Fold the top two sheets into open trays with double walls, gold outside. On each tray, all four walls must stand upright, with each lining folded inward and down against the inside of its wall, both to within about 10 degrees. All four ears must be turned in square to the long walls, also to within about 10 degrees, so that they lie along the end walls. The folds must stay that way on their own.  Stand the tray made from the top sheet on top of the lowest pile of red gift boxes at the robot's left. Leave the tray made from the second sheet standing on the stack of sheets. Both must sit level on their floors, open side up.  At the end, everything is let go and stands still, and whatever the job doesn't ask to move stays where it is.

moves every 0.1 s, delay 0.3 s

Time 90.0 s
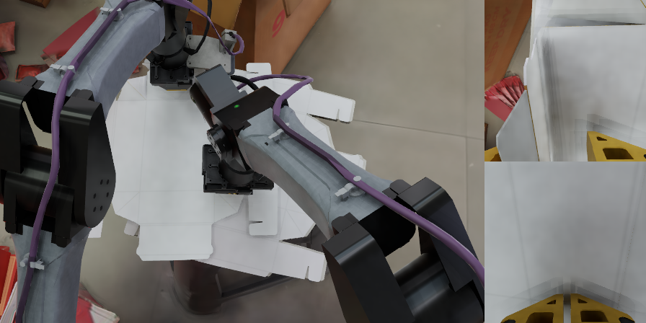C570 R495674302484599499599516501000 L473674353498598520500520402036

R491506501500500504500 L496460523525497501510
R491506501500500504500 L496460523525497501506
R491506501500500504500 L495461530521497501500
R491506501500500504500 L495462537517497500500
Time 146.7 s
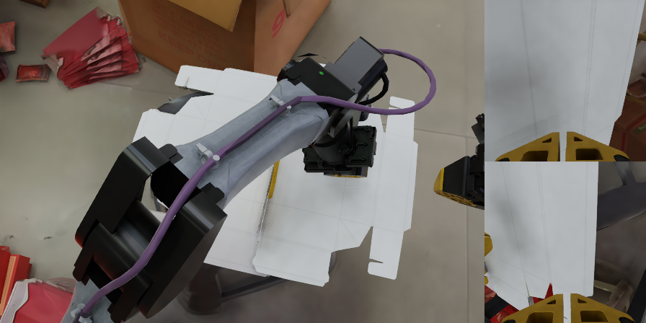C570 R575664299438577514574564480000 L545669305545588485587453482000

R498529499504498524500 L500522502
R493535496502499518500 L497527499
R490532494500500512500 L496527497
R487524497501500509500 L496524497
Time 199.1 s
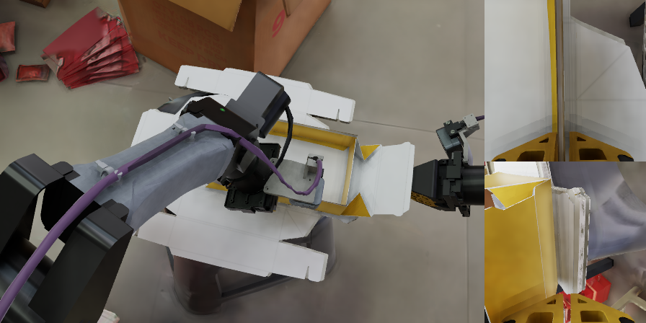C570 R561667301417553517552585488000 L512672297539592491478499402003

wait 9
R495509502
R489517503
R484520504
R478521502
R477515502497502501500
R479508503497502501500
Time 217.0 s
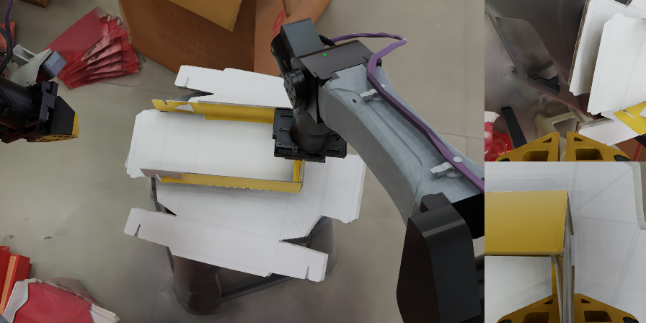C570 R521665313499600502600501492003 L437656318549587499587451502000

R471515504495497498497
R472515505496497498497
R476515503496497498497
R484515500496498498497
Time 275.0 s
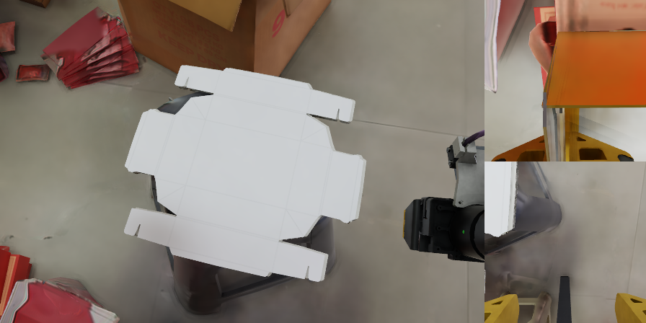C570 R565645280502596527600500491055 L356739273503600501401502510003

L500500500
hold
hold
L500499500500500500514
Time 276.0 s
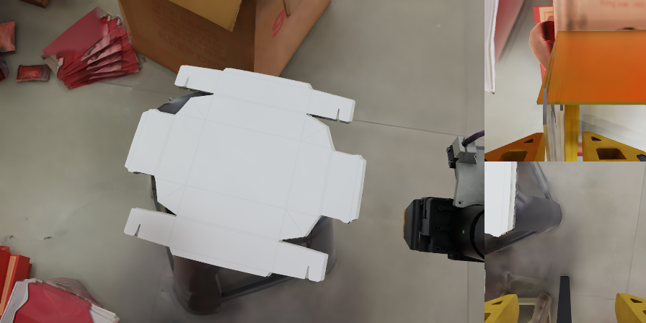C570 R565645280502596527600500491055 L356740273503600501401503510026

L500495500
L500495500
L500496500
L500496500
L500496500
L500496500
L500496500
L498495501
L497495501
L496495502
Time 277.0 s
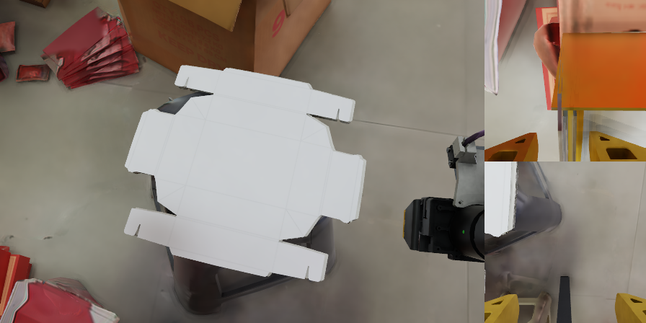C570 R565645280502596527600500491055 L357740273503600500401503510027

L498496501
hold
hold
L502501499
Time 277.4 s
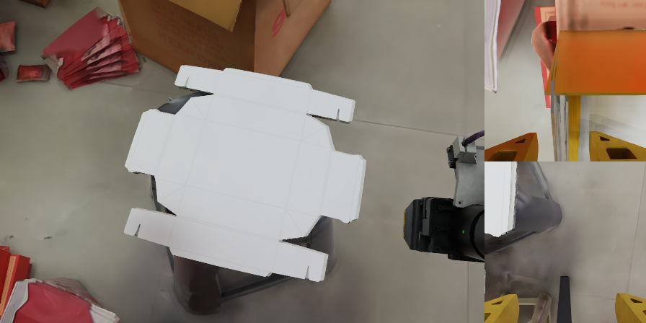C570 R565645280502596527600500491055 L356739273502600501401502510027

L502501499
L502501499
L502501499
L502501499
L502501499
L502501499
L502501499
hold
L501495499500500499512
L501489499500500499512
L500477500500500500507
L497466501
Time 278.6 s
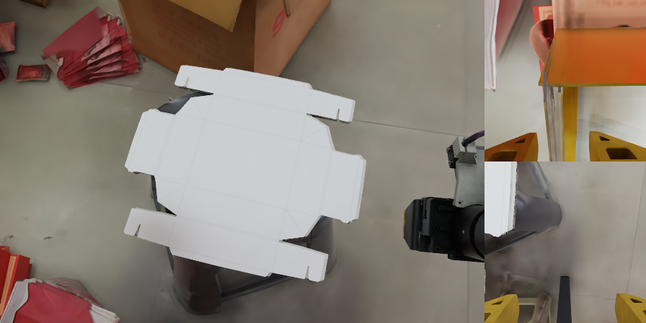C570 R565645280502596527600500491055 L356738273502600501401502510033

L495458502
L495455502
L498460501
L502466499
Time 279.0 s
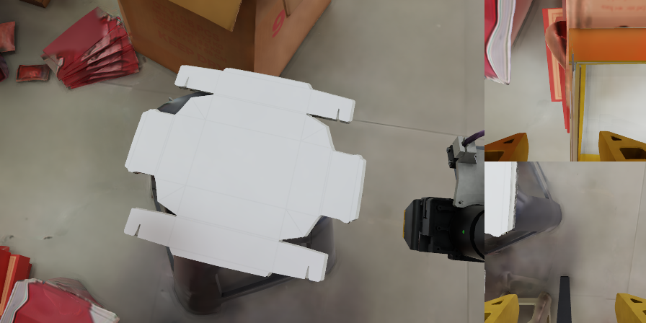C570 R565645280502596527600500491055 L356730273503600501401503510039

L507468498500507497500
L510467498500515496500
L511464499501521496500
L510462500502525497500
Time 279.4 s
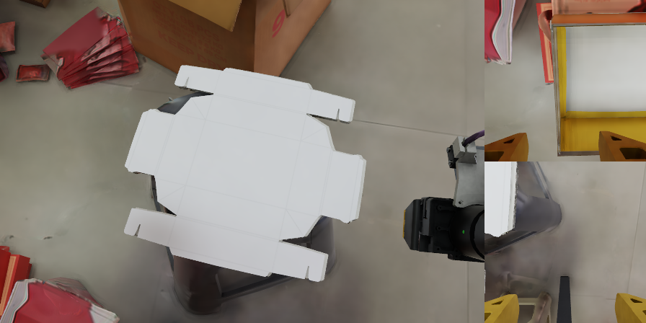C570 R565645280502596527600500491055 L355718274501600502401501510039

L511461501503526497500
L512462501503527496500
L513463501503528496500
L513463500502528496500
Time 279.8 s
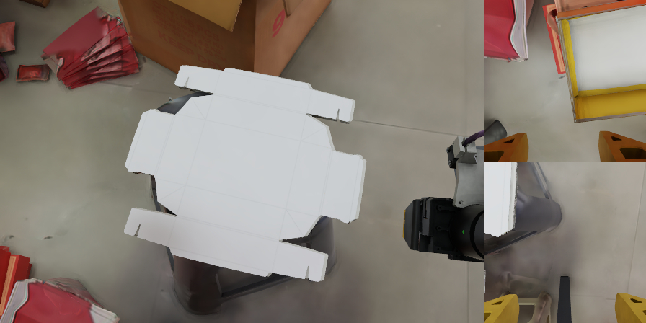C570 R565645280502596527600500491055 L357706274504600503405503530039

L514463500502528496500
L514463500503528496500
L514462502503529496500
L512461503504529496500
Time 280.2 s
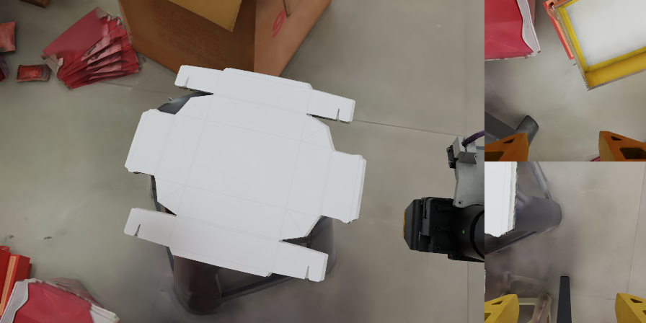C570 R565645280502596527600500491055 L360694274507600504415504552039

L511459505504529497500
L510458507505528498500
L511457508506528498500
L512457508506528498500
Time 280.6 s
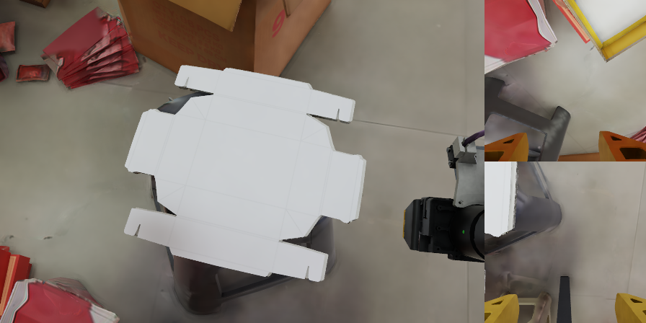C570 R565645280502596527600500491055 L365683273513599504431506572039

L515458510506529498500
L517459511506529498500
L519463512506528498500
L518467511506525499500
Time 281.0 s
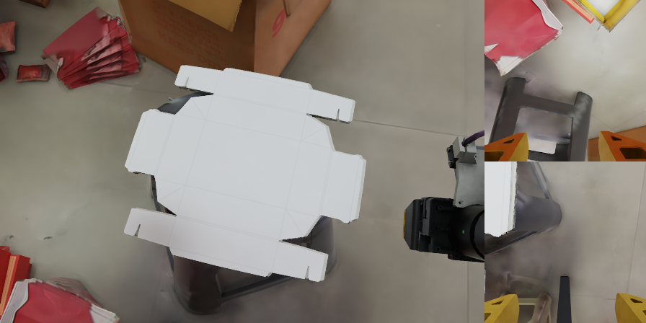C570 R565645280502596527600500491055 L368671273517598505450504587039

L516473510505521499500
L510480509504515500500
L507484509504513500500
L505485510504511500500
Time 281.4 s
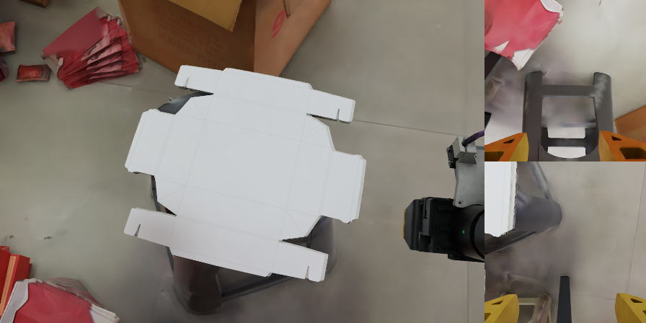C570 R565645280502596527600500491055 L375662274521598505471502596039

L505484511504511501500
L504484511505510502500
L504484511505510502500
L503485510504509502500
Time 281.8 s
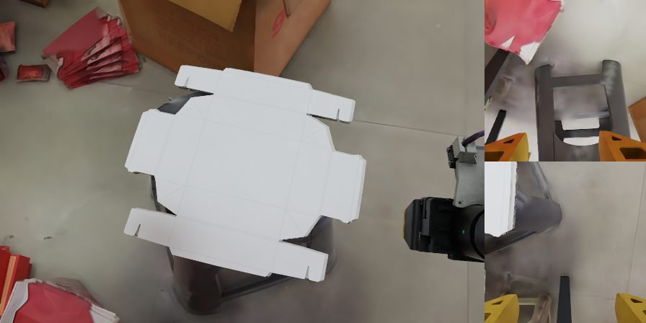C570 R565645280502596527600500491056 L378660274524597503480501598039

L504487510504509501500
L503488510504508501500
L500489510504506502500
L498490509504504502500
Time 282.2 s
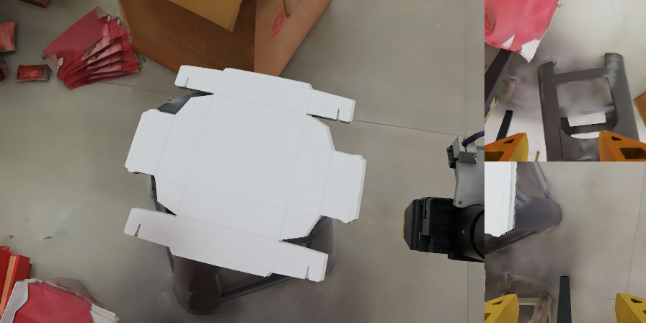C570 R565645280502596527600500491056 L380657275524597503487500599039

L497492509503503502500
L496492509503503502500
L496492509503503502500
L496493509503503502500
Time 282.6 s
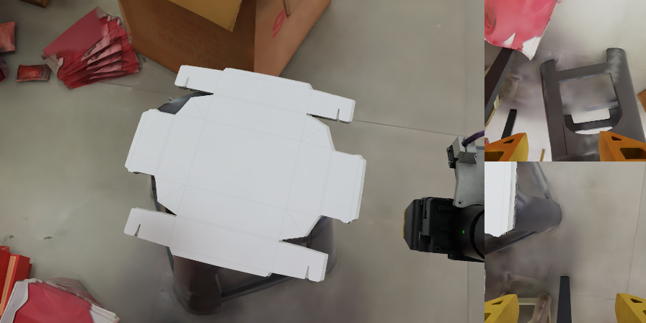C570 R565645280502596527600500491056 L381656275525597504489499599039

L497495508503502502500
L499497505
L499499503
L498499502
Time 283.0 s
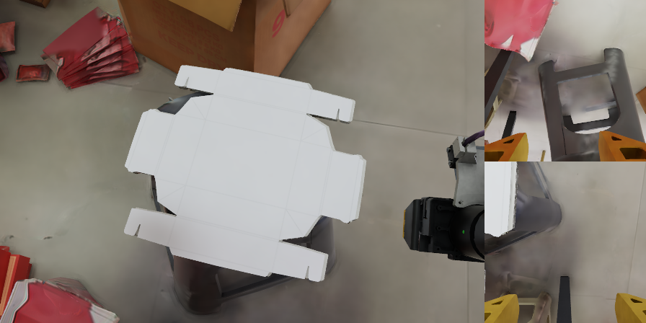C570 R565645280502596527600500491056 L380655277523597505491497600039

hold
hold
L510494503501507500500
L520487506503515499500
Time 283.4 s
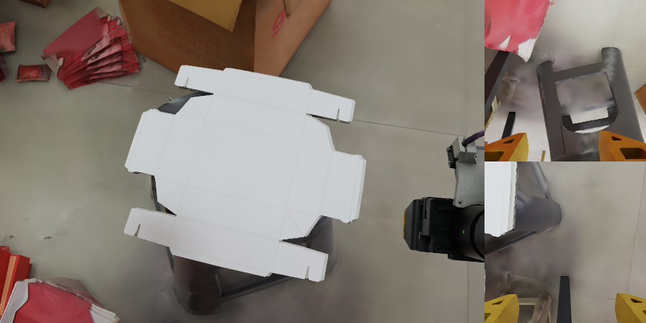C570 R565645280502596527600500491056 L380655277523597506491496600039

L530483508504520498500
L536483507504523497500
L539488507504523496500
L541493507503523494500
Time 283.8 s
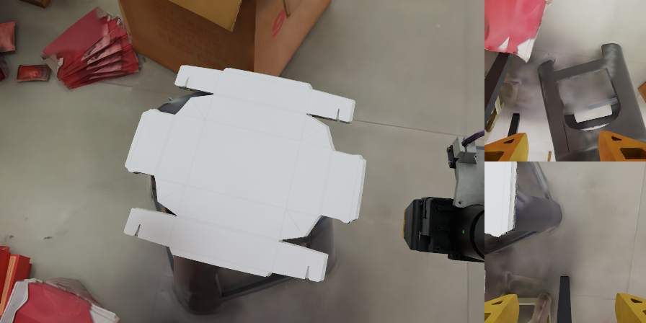C570 R565645280502596527600500491056 L384651280523597506503493600039

L542498508502523493500
L542501508502523493500
L541503509502523493500
L540504510503522494500
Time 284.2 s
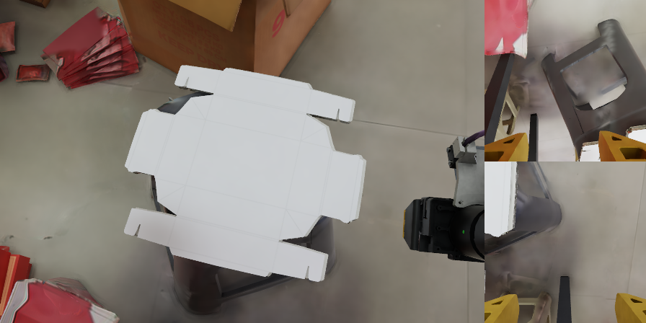C570 R565645280502596527600500491056 L394646285525597506527487595039

R489502506500501502500 L539505512503522494500
R478504512499501504500 L538507513503522494500
R469505518498502506500 L537509515504522494500
R465506524498503508500 L535511515504522494500
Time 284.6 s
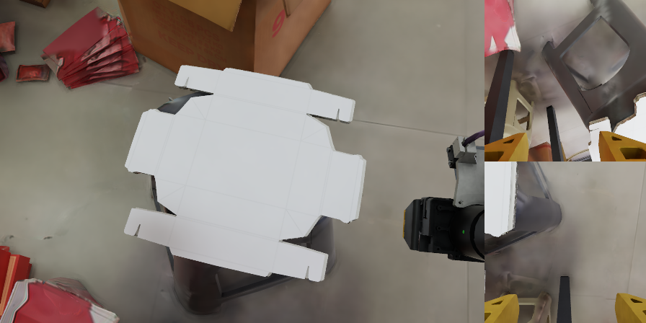C570 R565645280502596527600500490056 L406645290529596504549482585039

R464502527499504509500 L534513517504522494500
R463501528500505509500 L532516518504521494500
R461501527499504509500 L530519521504521494500
R461503527499504510500 L528522524504521494500
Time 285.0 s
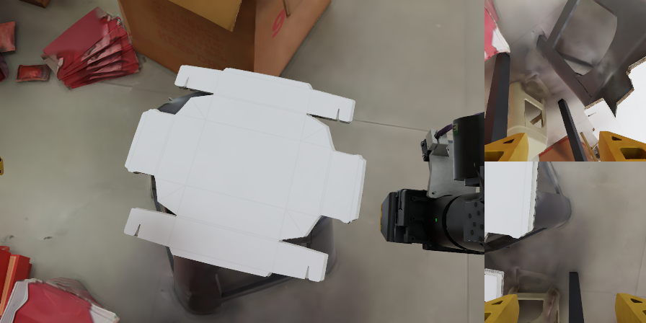C570 R556648284498597522599504490056 L417644295533594502568475569039

R461503526498504510494 L526523528505521494500
R460503525498504510494 L525522532507522494500
R459503525497504510494 L524520534508522494500
R459504524496504509500 L525521534508521494500
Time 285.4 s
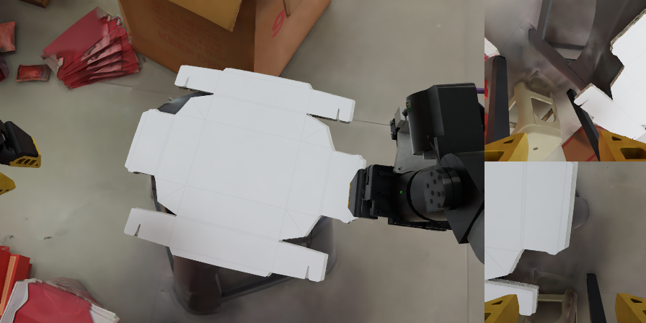C570 R546649291492598520599510488053 L428646300538592496580469551039

R459505524495504509500 L526522533508521494500
R459505522495504509500 L526522532508521494500
R459506520494503508500 L526522533508521494500
R459506519493503508500 L526523533508521494500
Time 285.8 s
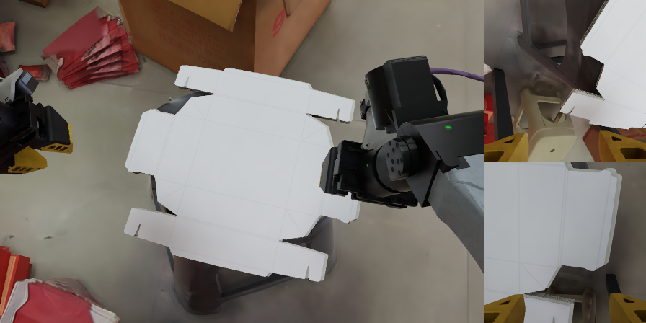C570 R536650299486598518598516485048 L437649308541591493588462529039

R469506512493503506500 L518521524506515495500
R472506507492503506494 L516521521505514495500
R475507505492502505494 L515520520504513495500
R473507506492502505500 L516520522504513495500
